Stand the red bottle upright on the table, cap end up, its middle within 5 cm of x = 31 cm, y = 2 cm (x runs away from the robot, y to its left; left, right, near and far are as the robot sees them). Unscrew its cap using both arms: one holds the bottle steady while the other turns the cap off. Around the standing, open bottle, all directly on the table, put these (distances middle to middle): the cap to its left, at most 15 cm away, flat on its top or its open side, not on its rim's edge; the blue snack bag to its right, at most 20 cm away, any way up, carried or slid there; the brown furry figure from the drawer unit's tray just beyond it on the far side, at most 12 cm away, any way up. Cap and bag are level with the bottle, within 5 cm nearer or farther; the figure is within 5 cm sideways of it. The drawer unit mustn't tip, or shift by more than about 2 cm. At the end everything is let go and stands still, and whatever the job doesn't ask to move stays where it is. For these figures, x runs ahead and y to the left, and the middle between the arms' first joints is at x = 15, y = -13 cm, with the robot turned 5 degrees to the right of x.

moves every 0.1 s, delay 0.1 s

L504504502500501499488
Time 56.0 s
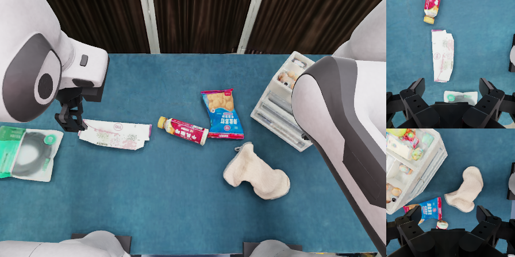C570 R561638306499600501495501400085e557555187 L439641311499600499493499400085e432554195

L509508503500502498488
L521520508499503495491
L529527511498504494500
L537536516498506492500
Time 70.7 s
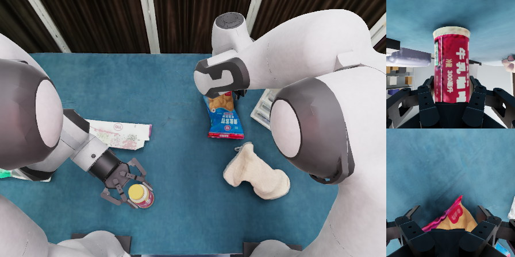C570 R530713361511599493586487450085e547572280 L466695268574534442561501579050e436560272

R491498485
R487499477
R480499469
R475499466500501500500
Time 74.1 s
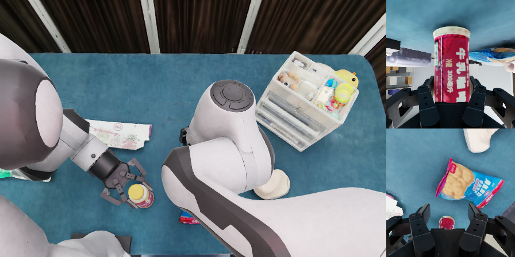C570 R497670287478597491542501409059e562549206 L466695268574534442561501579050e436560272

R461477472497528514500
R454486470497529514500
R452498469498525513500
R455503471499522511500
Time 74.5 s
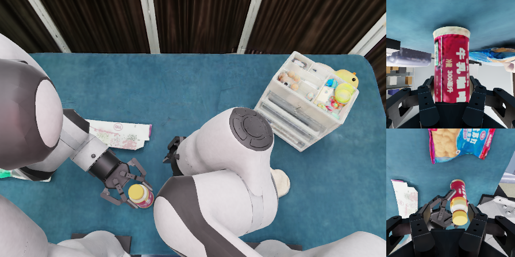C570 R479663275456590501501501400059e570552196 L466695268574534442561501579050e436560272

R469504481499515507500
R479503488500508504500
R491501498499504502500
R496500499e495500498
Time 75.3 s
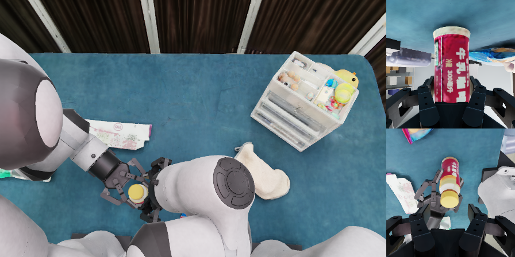C570 R470664269451587507485500401059e570552197 L466695268574534442561501579050e436560272

hold
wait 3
R497505500
R493510501
R487518503501499500500
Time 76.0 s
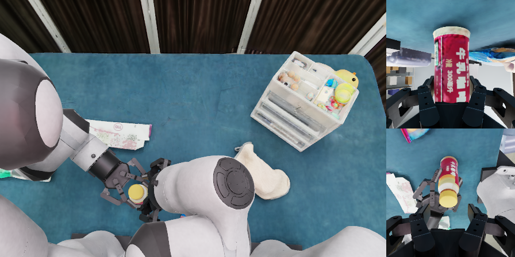C570 R469666268450586507485499401059e567551200 L466695268574534442561501579050e436560272

R484522505
R486519504
R490513504
R495504502500500501460
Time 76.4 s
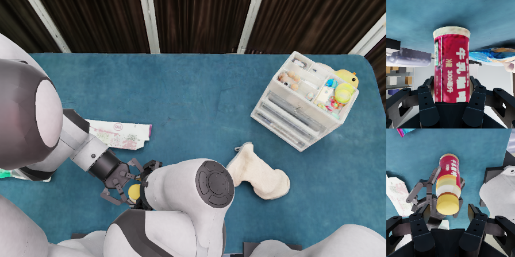C570 R463673270450586507486500401059e558548210 L466695268574534442561501579050e436560272

R499502501500500501460
R500501501500500500460
R500501500500500500460
R500502500500500499461
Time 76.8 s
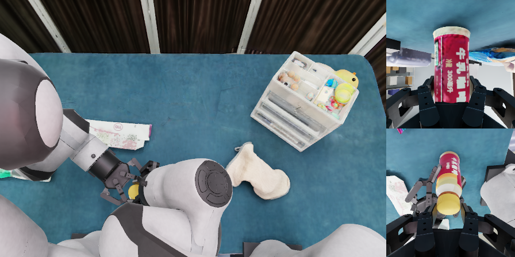C570 R463673270449586507486500401035e557548212 L466695268574534442562500579050e436560272

R500502499500500499465
R500502499500495499465
R500502499500490500465
R500502499499482500490
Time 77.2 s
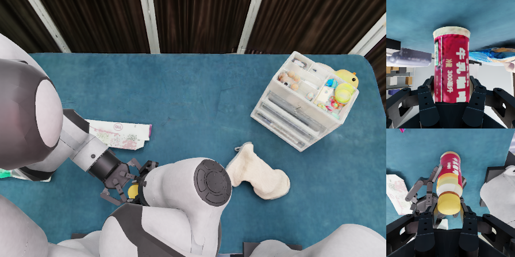C570 R463673270449586504493501400035e557548213 L466695268574534442562500579050e436560272

R500501499499478500490
R500501499499475499490
R500501499499473499490
R500501499499472499490
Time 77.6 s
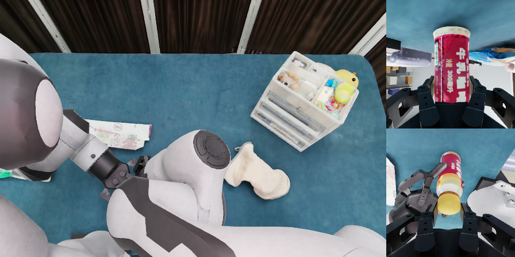C570 R463673270452586486529501404035e556547216 L466695268574533442562501579050e436560272

R500501499499472500490
R500500499499473500490
R500500499499473499490
R500500499499472499490
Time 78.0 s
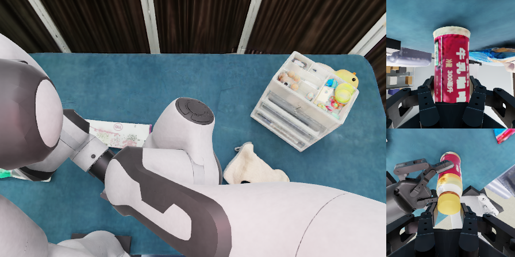C570 R463673270462586467566501425035e552547223 L466695268574533442562501579050e436560272

R500500499499472499490
R500499499499475499490
R500498499499477499490
R500496499499480500490
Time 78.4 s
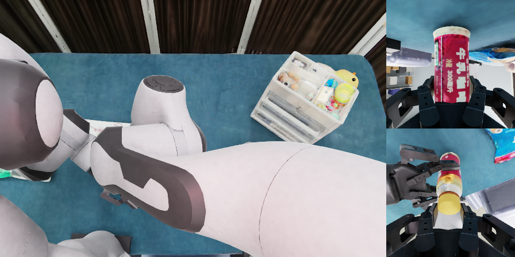C570 R463673270478587455590500456035e547548230 L466695268574533442562501579050e436560272

R500495499499481499490
R500492499499484499490
R499489499499486499490
R499487499499489500490
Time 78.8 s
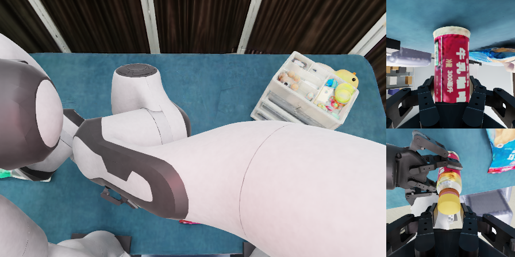C570 R463670270490586450598500479035e544549233 L466695268574533442561501579050e436560272

R499488499500492500490
R501495502501496500490 L499500497
R502499501 L499500497
R502500501
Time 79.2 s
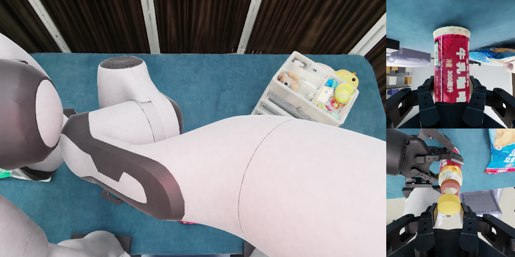C570 R463667269493586449599500486035e544549233 L466695268574534442561501579050e436560272

hold
hold
L499500499500500500535
L499500500500500500535
L500500500500500500535
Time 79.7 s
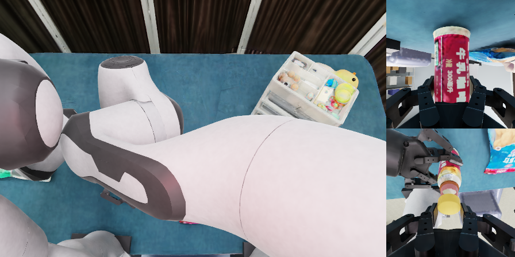C570 R463667269493586450599500486035e544549233 L466695268574533442562501579058e436560272

L500500501500500500527
L496498504500500500518
L491496508500500500510
L479490517
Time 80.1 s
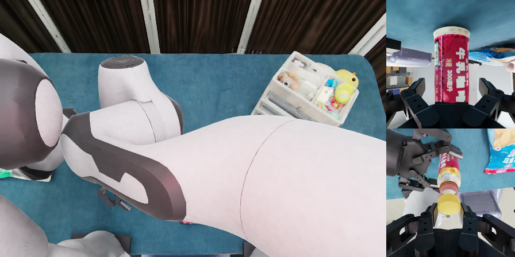C570 R463667269493586450599500486035e544549233 L464694270574534442562500579085e435559272

L470486523
L459480527
L453477527
R493500502 L449474521
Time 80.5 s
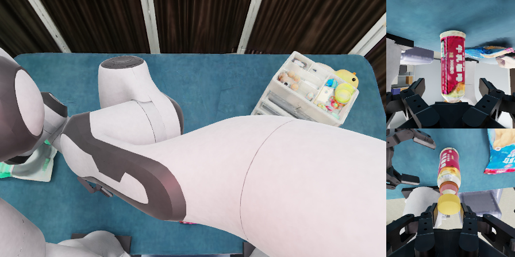C570 R463667269493586450599500486035e544549234 L448687280574534442561500579085e430559271

R487500503 L447472515
R471501506 L448472511
R460502509 L447472512
R451507511 L448473512
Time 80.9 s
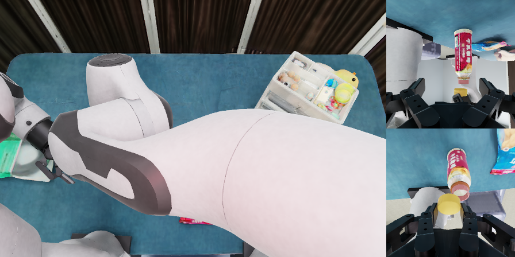C570 R453667271493586450599500486035e538552238 L425675285574534442561500579085e424559269

R450512512500501499490 L447473511
R461531510 L454477510
R471546507 L461480509
R487560504 L476488507
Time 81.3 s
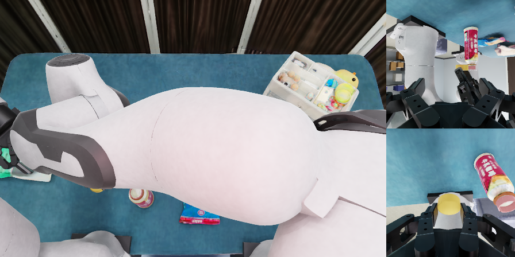C570 R437679275493587450599499485035e526559249 L405664289574534442561501579085e419560271

R494562502 L485494505
R499555501 L494499502
R498549500 L498500500
R497534500
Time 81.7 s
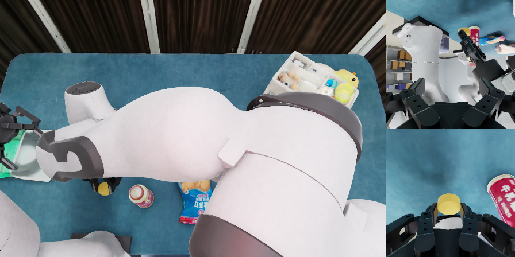C570 R436703275494587451599499486035e517568258 L401663290574533442561501579085e418562273

R497524500
R498515501
R498513501
R498509500
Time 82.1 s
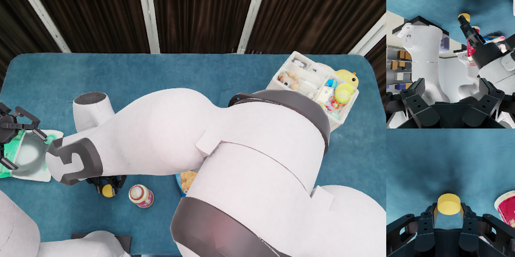C570 R436711275494587451599499486035e513573261 L401663290574533442561501579085e418562273

R498503500
R498502500
R498502500
R498502500
R498502500
R499502500
hold
R499501500500500500518
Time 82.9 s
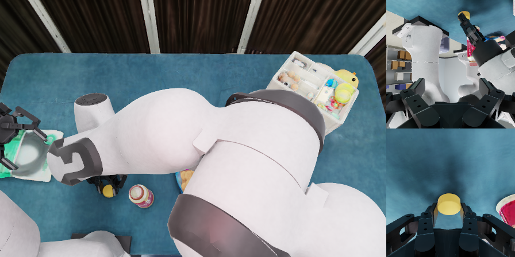C570 R435711275493587450599499486035e513574262 L401663290574533442561501579085e418562273

R499501500500500500518
R499501500500500500518
R500501500500500500511
R501494504
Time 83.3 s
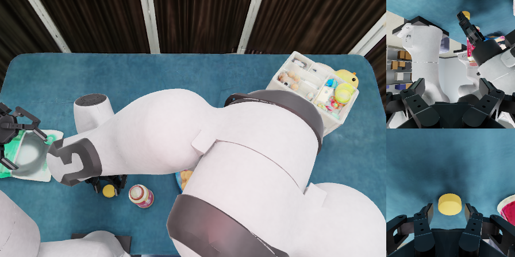C570 R435712275493587450599499486053e513574262 L401663290574533442562501579085e418562273

R501488506
R503473514
R505462520
R509450527500503499511
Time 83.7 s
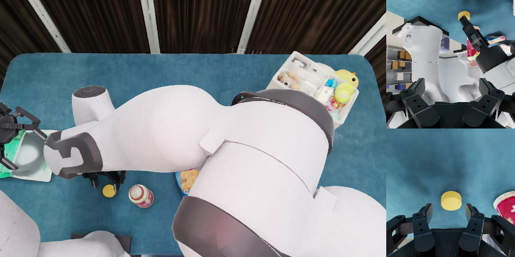C570 R435702281492587451599500485053e517570260 L401663290574533442562501579085e418562273

R512446528501505498511
R519446526504513495508
R524448523505520492500
R531452518507524490500
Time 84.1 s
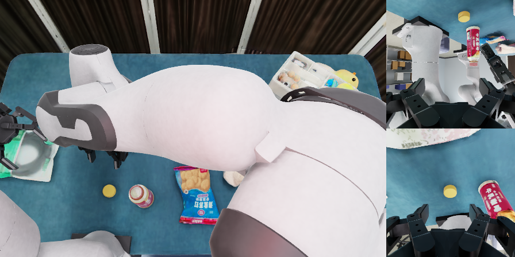C570 R441679293488589457594496466064e527561253 L401663290574533442562501579085e418562273

R533454517508527489500
R537457518508527490500
R541459519508526490500
R549466520507523491500
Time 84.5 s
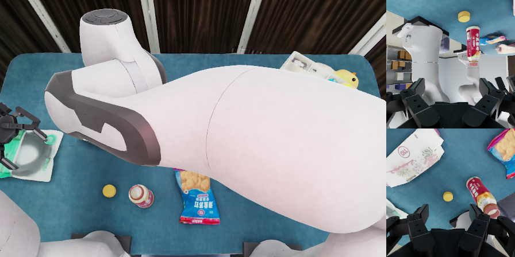C570 R456660302487595472571490430064e540552240 L401663290574533442562501579085e418562273

R553470519506521492500
R558479517505518493500
R560485517504514494500
R560491516503511495500
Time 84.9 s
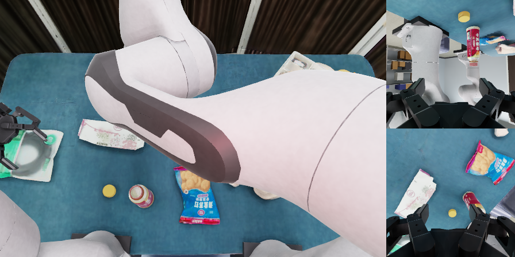C570 R479649311490598483548490413064e552548230 L401663290574533442562501579085e418562273

R561493516503510495500
R562494515503510495500
R562494514503510496500
R562494514503510496500
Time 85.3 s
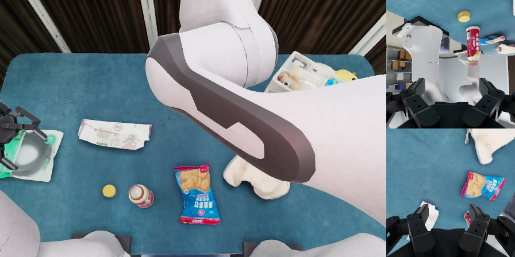C570 R505646319493599489533492406064e559547223 L401663290574533442562501579085e418562273

R561494515503509496500
R560493515503509496500
R561493515503510496500
R560496515502509496500
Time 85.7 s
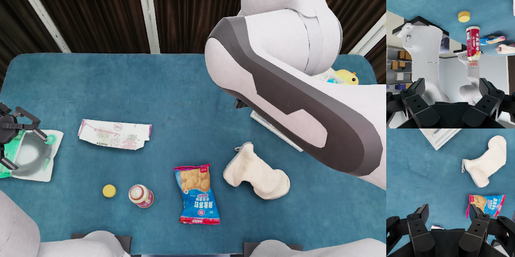C570 R531643327496600494518495402064e563547219 L401663290574533442562501579085e418562273

R557498515502507496500
R551503517501504497500
R549505519501503498500
R543509519
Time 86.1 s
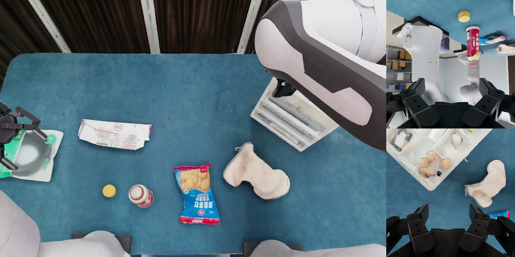C570 R553644334499600497509497400064e564547221 L401663290574533442562501579085e418562273

R539510518
R526507513
R517505509
R505501503
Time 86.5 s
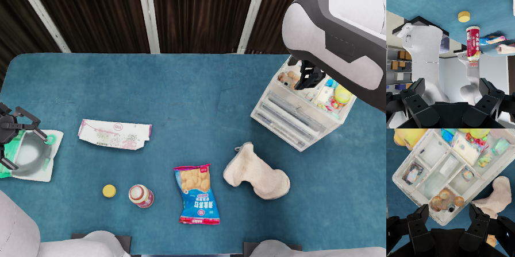C570 R565647340500600497509497400064e563547227 L401663290574533442562501579085e418562273

hold
hold
hold
R500503498500502500500
R499506497499503500500
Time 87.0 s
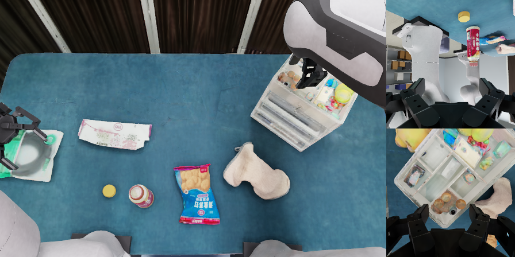C570 R566647340500600497508497400064e563547228 L401663290574533442562501579085e418562273

R499506498
R500506500500501499500
R500506500
R501507500
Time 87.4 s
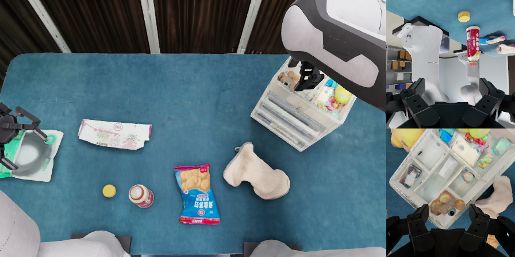C570 R565650339500600496506496400064e563547228 L401663290574533442562501579085e418562273

R501506500
R501507501
R501506500
R501507500
